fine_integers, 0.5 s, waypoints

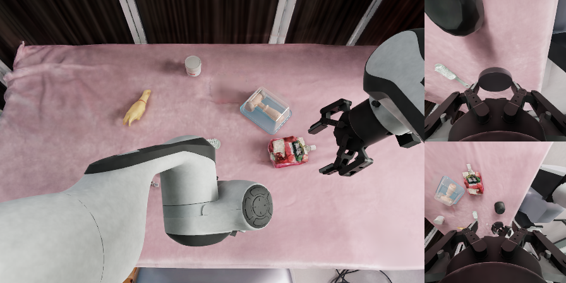R 449 -256 263, -9 51 -86, -99 -8 6, 85. L 391 34 86, 23 43 -87, -91 42 -3, 79. Camera 224 -40 862, 39 1 -92, -3 -100 -2
44871,-25572,26262,-20069,18911,6166,8484,39120,3394,8612,-14487,22517,3345,7910

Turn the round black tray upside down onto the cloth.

44361,-32333,26746,-20862,20525,3154,8498,39252,1020,3965,-14425,22496,3948,3938
